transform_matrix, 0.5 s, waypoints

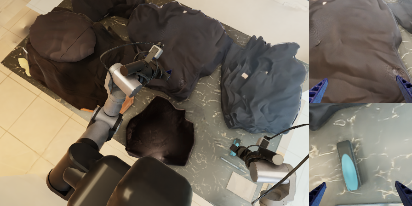R 405 -326 61, 35 5 -93, -7 -99 -8, 102. L 539 219 213, 80 -13 -58, -15 -99 1, 103. Camera 141 11 981, 26 17 -95, 53 -85 0
right matrix: 0.933 -0.066 0.352 0.405 -0.090 -0.995 0.052 -0.326 0.347 -0.081 -0.934 0.061; gripper: 0.102
left matrix: 0.574 -0.155 0.804 0.539 -0.078 -0.988 -0.134 0.219 0.815 0.014 -0.579 0.213; gripper: 0.103

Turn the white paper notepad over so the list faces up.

right matrix: 0.838 -0.520 0.169 0.366 -0.538 -0.839 0.087 -0.370 0.096 -0.163 -0.982 0.054; gripper: 0.103
